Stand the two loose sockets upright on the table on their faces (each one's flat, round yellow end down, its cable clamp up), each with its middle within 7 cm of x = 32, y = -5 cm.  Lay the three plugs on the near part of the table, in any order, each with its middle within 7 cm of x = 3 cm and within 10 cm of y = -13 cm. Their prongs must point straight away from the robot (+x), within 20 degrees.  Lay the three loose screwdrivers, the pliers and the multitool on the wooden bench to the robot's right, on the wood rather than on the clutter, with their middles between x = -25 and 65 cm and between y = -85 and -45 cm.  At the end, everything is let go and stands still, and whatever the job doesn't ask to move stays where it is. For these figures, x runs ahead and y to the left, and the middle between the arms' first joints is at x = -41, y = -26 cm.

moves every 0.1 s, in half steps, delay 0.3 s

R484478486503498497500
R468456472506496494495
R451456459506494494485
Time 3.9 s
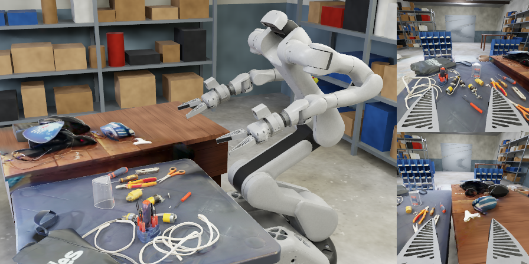C520 R483666762411535470467499595119e641617798 L524661643410533471469498595119e681613693

R444472455508494494487
R438476453508496494500
R438478448508494494489
R442476448507492498488
R463476466504494501494e400556464
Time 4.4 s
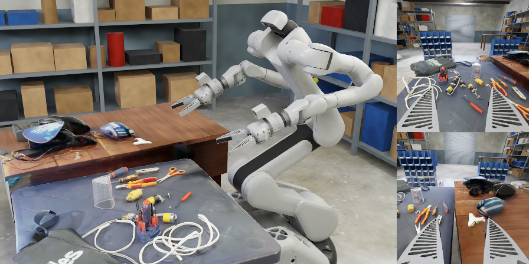C520 R474662754416544469464497593103e627637798 L524661643410533471469498595119e681613693

R484482486e466518477
R497494497
hold
hold
hold
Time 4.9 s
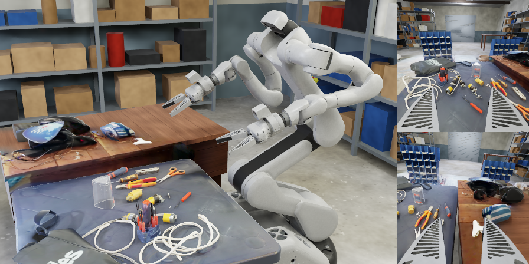C520 R466659746418547467460494591091e601656793 L524661643410533471469498595119e681613693

R495468496500492513460
R495470496500492513460
R504492499502498501472
R503470497503492503500e436502602
R473444480508484513500e381514613
R446422466513476522500e347514609
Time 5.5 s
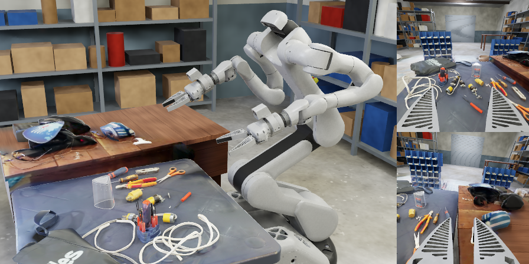C520 R465654746417542465458492590047e601655797 L524661643410533471469498595119e681613693

R433440451515478522500e346508581
R433470449513486517500
R450490444509486510500
R451490446511490506500
R453492441511492504500e384498486
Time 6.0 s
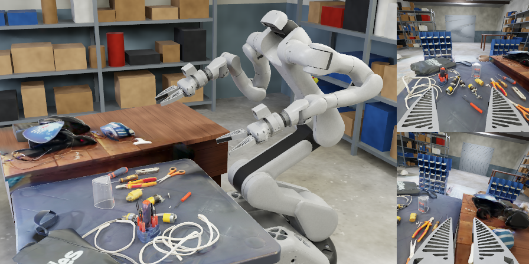C520 R457646739418537457448481583044e579657812 L524661643410533471469498595119e681613693

R452488443511492504500e386490485
R450500450515494501500
R452514449514496496500
R450512455514498496500
R453524466513500492500
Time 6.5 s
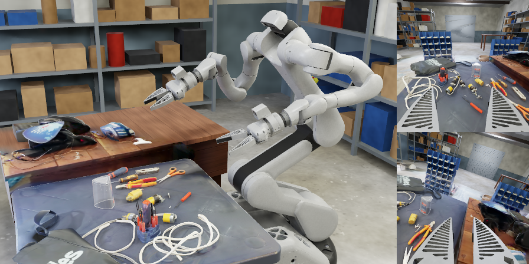C520 R446646723421539453441472576044e554656810 L524661643410533471469498595119e681613693

R452536474514502490500
R456542476515504488500
R461546480514504484500e423458477
R459548485515504482500e427454474
R459538490512506485500
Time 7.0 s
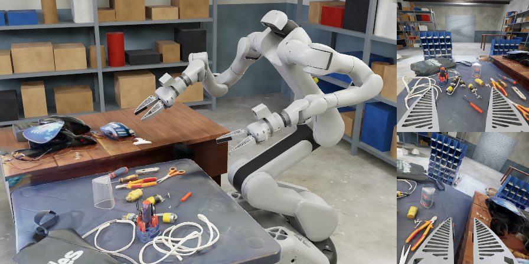C520 R437657712426552457437469571044e530649805 L524661643410533471469498595119e681613693

R464540487510506483500
R474558484512504477500e442452473
R474544491511504481500e441442492
R460532500509508482500
R462542495509508480500
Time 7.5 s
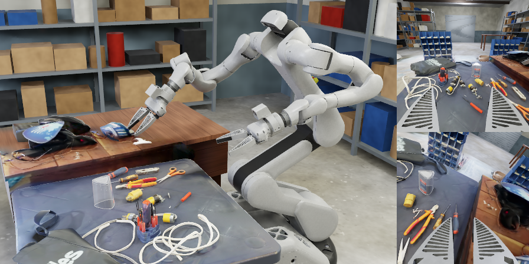C520 R432673708436569467433471568044e516641796 L524661643410533471469498595119e681613693

R479546488509504480500
R482548485507502479500e464458464
R477556488507502479500e462450463
R462540493506506483500
R476518491503504491500
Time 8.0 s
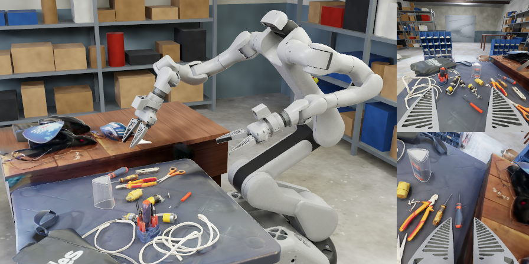C520 R426687706450583476430478568044e505631788 L524661643410533471469498595119e681613693

R486518491503502492500
R489528494503502492500e481466487
R487528493503502492500e480462491
R477506494499504496500
R481504493499502497500
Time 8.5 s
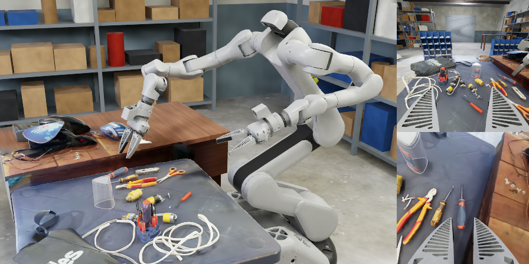C520 R423698705461590482429483569044e499623780 L524661643410533471469498595119e681613693

R489510494499500496500
R493510495e489478494
R493508495501502498500e491476497
R487500493
R490500492
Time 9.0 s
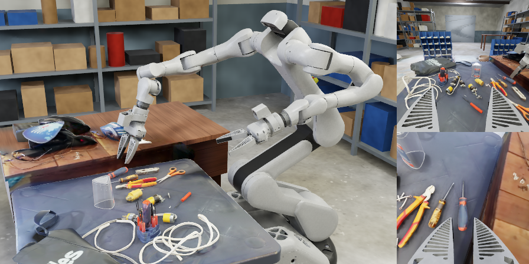C520 R421703704465592483429486569044e497617777 L524661643410533471469498595119e681613693

R496508494499500497500
R494508498e494482494
R494500498e494484498
R493490495
R497496497
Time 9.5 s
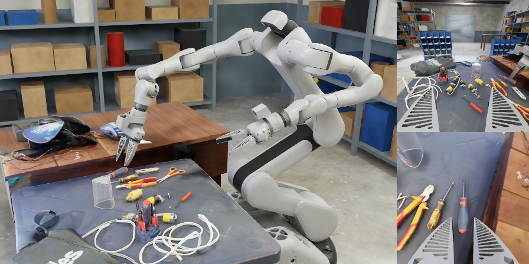C520 R420706704467593484429487569044e495614775 L524661643410533471469498595119e681613693

R499498496
R499498496
R501498496
hold
hold
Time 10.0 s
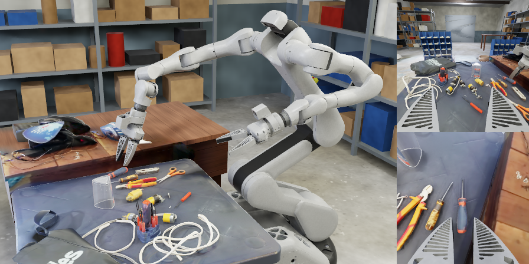C520 R419705704467593484429486569044e495613775 L524661643410533471469498595119e681613693

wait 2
R492518497502502501500
R487536495
R487542495
R489540496
R492534497
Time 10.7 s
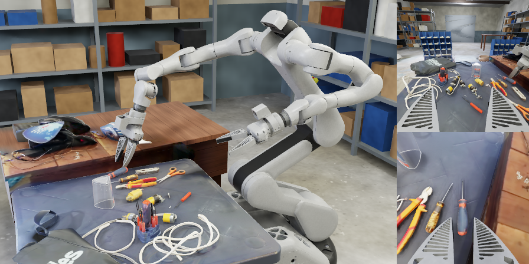C520 R418707703466593484430487570044e495613774 L524661643410533471469498595119e681613693

R494528498
R497522501
R499516502
R501510504503500499495
R502508505503500499495
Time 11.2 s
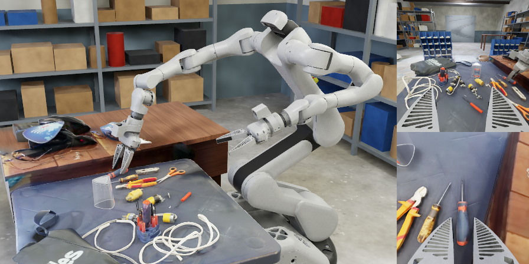C520 R415714701466593484430487570044e497614768 L524661643410533471469498595119e681613693

R501506504502500501492
R500504506502500501492
R500504506502500501492
R501504504502500501492
R501504504502500501492
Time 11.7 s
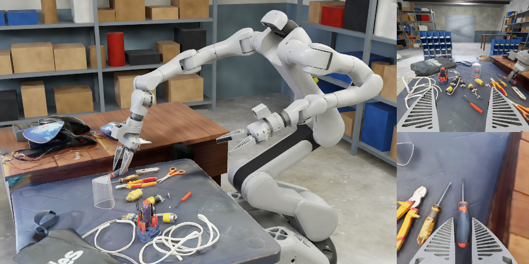C520 R415715701467593484430487570034e497615767 L524661643410533471469498595119e681613693

R501502503500500500492
R501502503500500500495
R501502503500500500495
R507488505501500498506
R512472508
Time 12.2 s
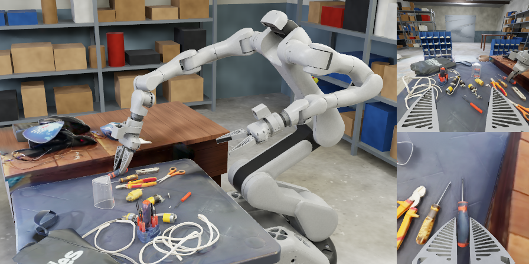C520 R415715701466593484430487570026e497615767 L524661643410533471469498595119e681613693

R519444507
R523424508
R513450507e487480536
R502482505e491486518
R492488499
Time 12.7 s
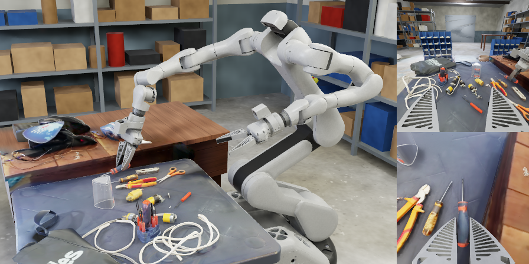C520 R418708703467593485430487570026e496614771 L524661643410533471469498595119e681613693

R496490494
R498492495
R499494496
R499496496
R499498497
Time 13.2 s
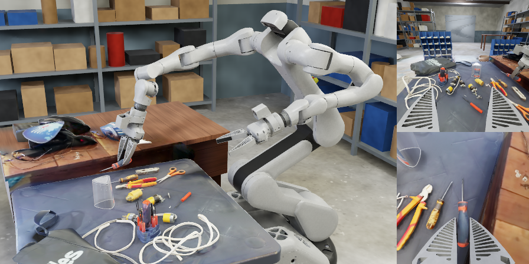C520 R419705704467593485430486570026e494611775 L524661643410533471469498595119e681613693

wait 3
R499468502
R498436506
R482412526
R474408544
R467434558
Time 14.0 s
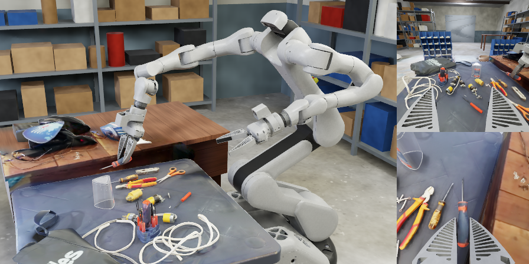C520 R419700703467593484430487570026e493609776 L524661643410533471469498595119e681613693

R467464563e489458549
R465478568e491460550
R457478561
R456494565
R466508560
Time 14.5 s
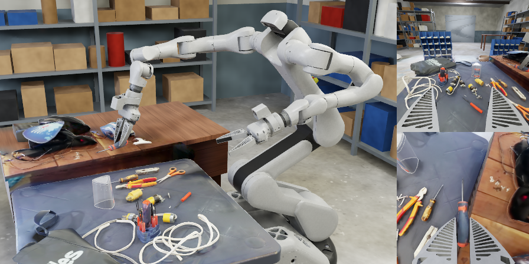C520 R414686715468594485430488570026e490600783 L524661643410533471469498595119e681613693

R472518549
R477526541e502496524
R483528536e503496522
R486506516
R491510507
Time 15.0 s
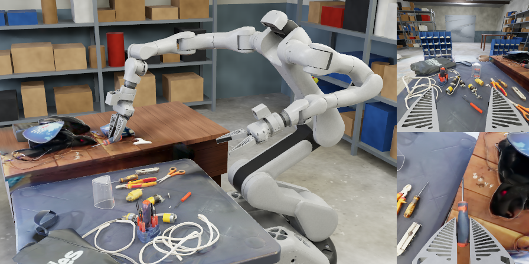C520 R406688728468593484430487570026e490597790 L524661643410533471469498595119e681613693

R495522509
R497528509
R501526509
R500520506
R500520506
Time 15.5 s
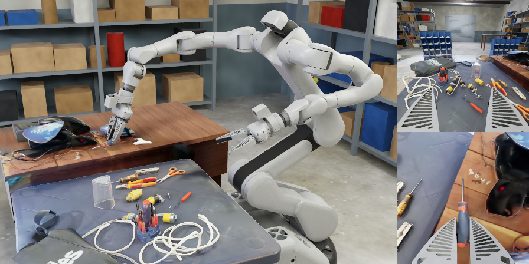C520 R404691731467593484430487570026e491597792 L524661643410533471469498595119e681613693

R502520507e502498507
R502520505e501498509
R496506499
R499504497
R502506501500498500517
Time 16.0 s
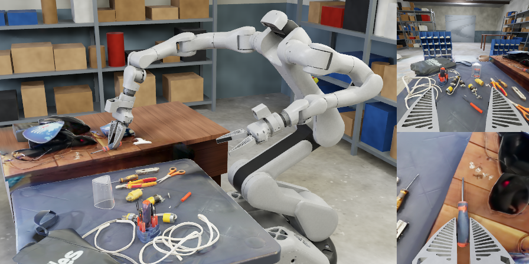C520 R404696732467593485430487570026e491598792 L524661643410533471469498595119e681613693

R503506503500498500517
R502506505502500501511
R500504506
R503506503
R504506501
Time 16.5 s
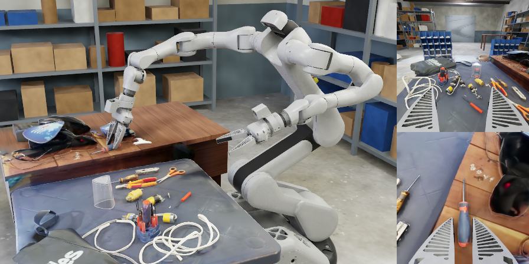C520 R403696732467593484430487570041e491598792 L524661643410533471469498595119e681613693

R503504503
hold
hold
hold
hold
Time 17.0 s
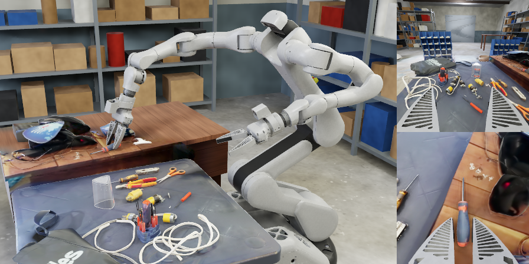C520 R403697732466593485430486570041e491598793 L524661643410533471469498595119e681613693

hold
R503464497
R504428495
R523440478497502501500
R546476467498504499500
R561504466
R542506479
R542510479497510490500
R551514469495518485500
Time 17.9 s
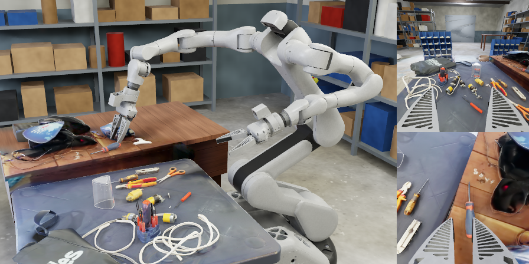C520 R411688728467593485431487571041e491595794 L524661643410533471469498595119e681613693

R555518464496520486500
R556520463497522484500e497502478
R555518460498524482500e496498475
R534506470498520489500
R535512468498520489500
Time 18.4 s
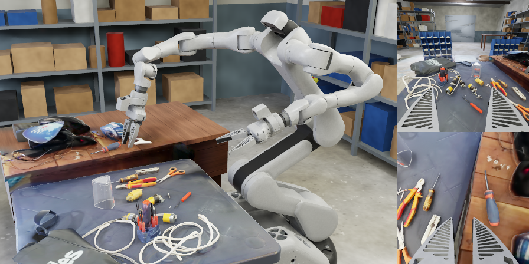C520 R425692721476596486439496579041e491598793 L524661643410533471469498595119e681613693

R543524469498524487500
R542528472500522487500
R528532480501516490500e497490480
R517534487501510492500e497484480
R499512478499508497500
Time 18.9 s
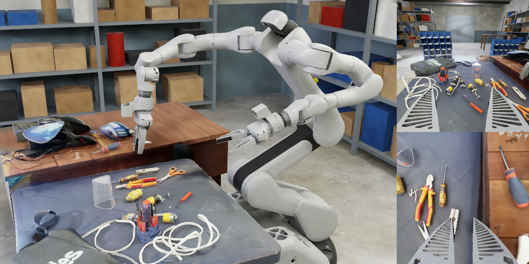C520 R437696712486598488456505590041e491600787 L524661643410533471469498595119e681613693

R502512484499508497500
R505518491501506498500
R506518496501506498500e497488490
R504514495e496482492
R491498488497504501500
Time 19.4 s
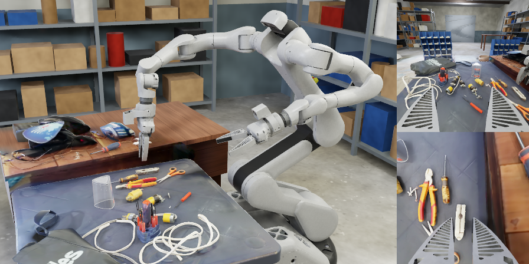C520 R442703709492599489464507593041e490599783 L524661643410533471469498595119e681613693

R495502490
R499508496501504498500
R504510495
R503508499e498490493
R502506501e499488497
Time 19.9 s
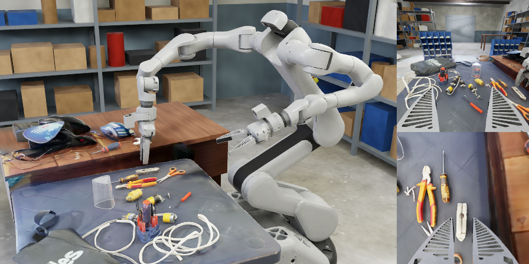C520 R443706708493599490467507594041e490598782 L524661643410533471469498595119e681613693

R490492492
R493494495
R494496498
R494496498
R496498499
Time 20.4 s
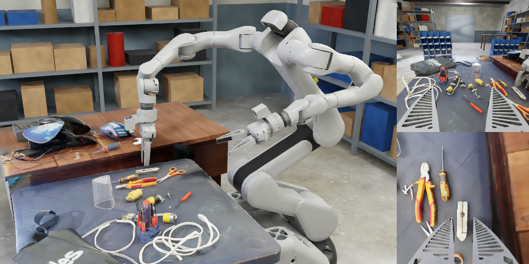C520 R444708708494599491468507594041e490598780 L524661643410533471469498595119e681613693

hold
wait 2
R499524497500502500500
R497548497
R500550500
R504538501
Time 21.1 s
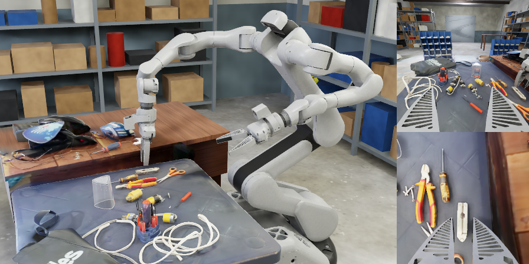C520 R443707707494599490469507595041e490598780 L524661643410533471469498595119e681613693

R503526503
R502520505
R503516503
R505514504
R504510506501498498494
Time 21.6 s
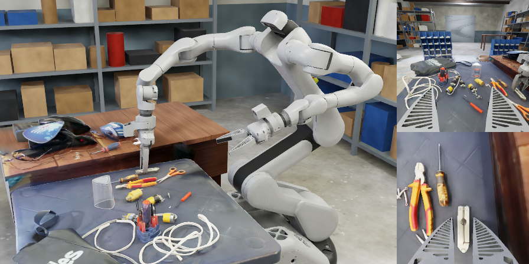C520 R442715706493599490470508595041e491602777 L524661643410533471469498595119e681613693

R504508508500498500494
R504506508502498501488
R501504504502500501488
R498504506502500501488
R501504504502500501488
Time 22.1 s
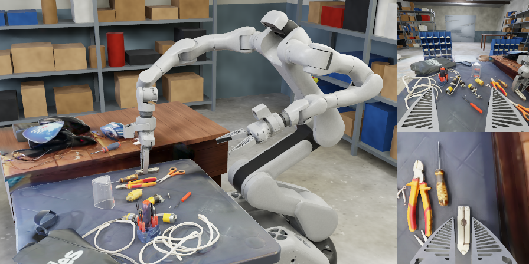C520 R443717706494599489469509595033e492603777 L524661643410533471469498595119e681613693

R503504503502500501494
R501504503502500501494
R502488505501500498494
R504472506501500498504
R504440506
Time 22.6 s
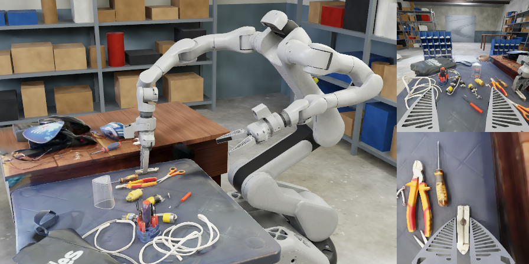C520 R443717706493599490470508595027e491602777 L524661643410533471469498595119e681613693

R503418503
R496440499
R493474495
R498492495
R498494493
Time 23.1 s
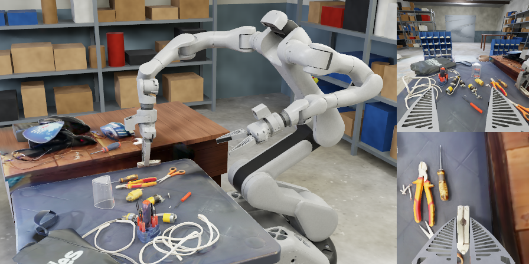C520 R444707708494599491469507595027e490598781 L524661643410533471469498595119e681613693

R498494493
R498494493
R498494495
R499496497
hold
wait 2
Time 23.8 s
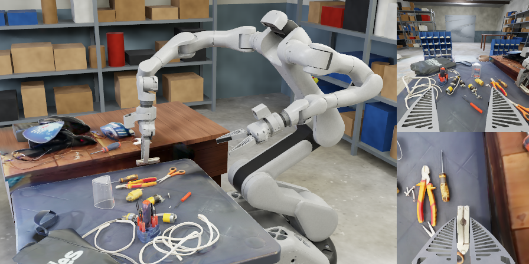C520 R444705708494599490470507595027e490596782 L524661643410533471469498595119e681613693

hold
R503468510500498500500
R507436522500496500500
R509436541499494502500
R514454556499494502500
R516464567500494500500
R504480548e506460538
R509492552504496501500e507460539
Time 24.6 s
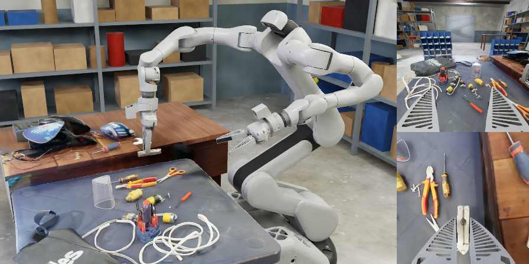C520 R446695712494599489467508594027e489590789 L524661643410533471469498595119e681613693

R515484554499494502500
R518488570499494502500
R512496551
R514500550500496500500
R519504566502492501500e520480550
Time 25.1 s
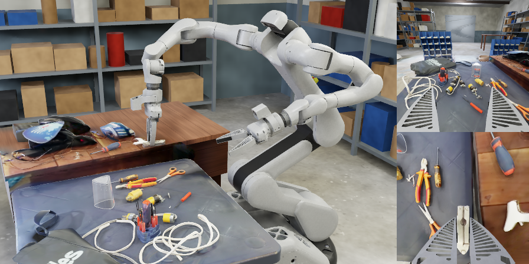C520 R450690726494599489463508592027e492582803 L524661643410533471469498595119e681613693

R525504579503492499500e527480556
R510492544
R513500547500496500500
R521506565
R525506573501494498500
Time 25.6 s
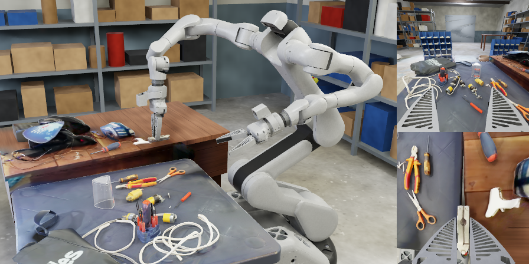C520 R454690740495599490459507591027e497580815 L524661643410533471469498595119e681613693

R521510565
R520516558500496500500
R519516549
R515510531
R510518520501498498500
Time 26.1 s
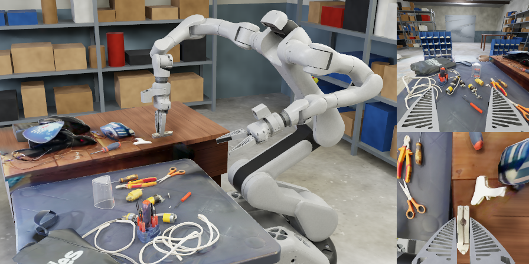C520 R458690754495599489455507589027e503581825 L524661643410533471469498595119e681613693

R507524517
R510528519
R511526517503498499500
R511522512
R508520507
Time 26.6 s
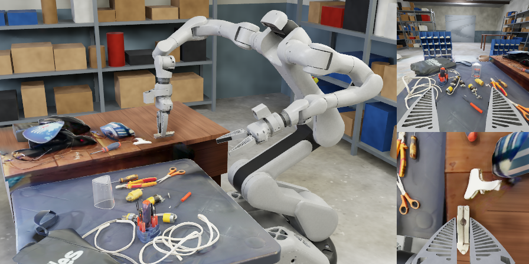C520 R460693759494599488454508589027e507583830 L524661643410533471469498595119e681613693

R506520506
R506522508
R506522508
R506518506e497496497
R504514506503498499516e497494497
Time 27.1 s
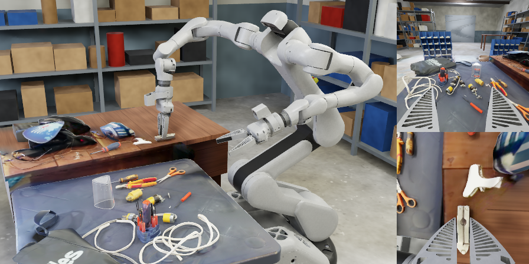C520 R460696760495599489454508588027e508584830 L524661643410533471469498595119e681613693

R497502503502498501515
R500504506500498500511
R501504504
R502504505
R502504505
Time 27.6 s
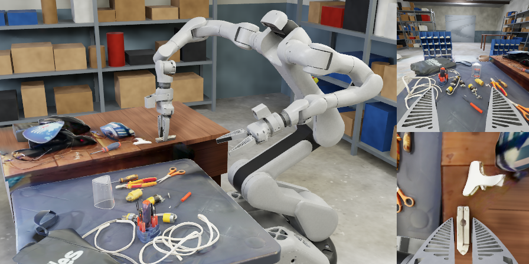C520 R461699760495599489453508588040e507584830 L524661643410533471469498595119e681613693

R502504505
R503502503
hold
hold
hold
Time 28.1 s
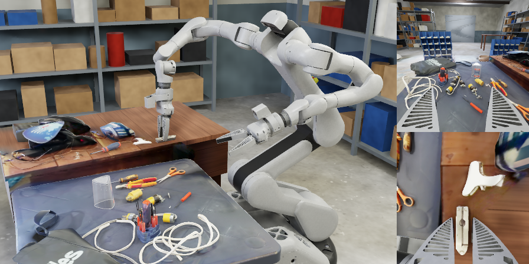C520 R461699761495599489453508588041e507584830 L524661643410533471469498595119e681613693

R500468500
R501434498
R487444466499502504500
R475470438497502508500
R473484427497502508500
R476496425499500508500
R474504425499500508500
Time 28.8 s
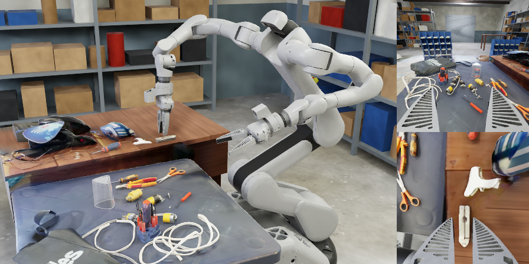C520 R460691758494599489453507588041e506581829 L524661643410533471469498595119e681613693

R476508424498502506500
R487506453
R487506453499502504500
R480506436497502508500
R478508424497502508500
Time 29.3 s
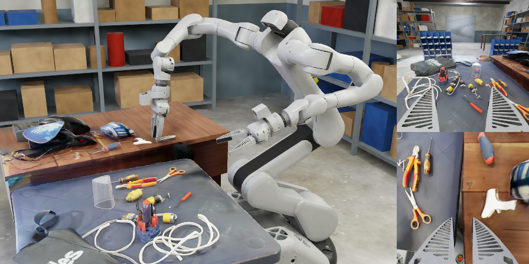C520 R454691741488599488453505588041e499579819 L524661643410533471469498595119e681613693

R490506452
R487504453498500506500
R480506438497502508500
R476508424497502508500
R488506451
